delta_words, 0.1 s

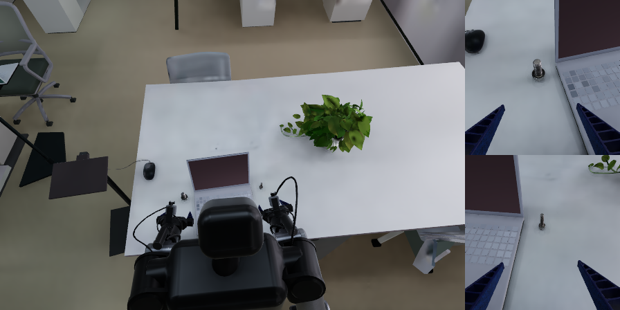R 150 1219 479, -19 57 80, 97 -2 24, 103. L -294 1228 444, 4 57 82, 100 3 -7, 103. Camera 1334, -2 85 53, 100 3 0

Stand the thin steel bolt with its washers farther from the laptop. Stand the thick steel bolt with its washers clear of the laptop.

R left 2 down 5 away 12 tipnear 2 tipright 1 close 40 L left 1 down 4 away 9 tipnear 2 close 40
